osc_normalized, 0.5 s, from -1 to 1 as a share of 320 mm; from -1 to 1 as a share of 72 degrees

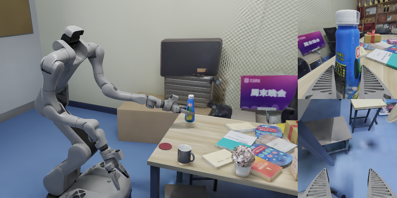R 437 -249 -106, 50 -3 -87, -1 -100 2, 119. L 716 439 134, 84 46 -30, 47 -88 -5, 79. Base. Camera 1028 -1461 930, -31 89 -34, 94 33 0

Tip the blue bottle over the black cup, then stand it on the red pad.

[0.000, 0.000, 0.000, 0.000, 0.000, 0.000, -0.99, 0.105, -0.428, 0.019, 0.206, 0.074, -0.155, 0.36, 0.000, 0.000, 0.000]
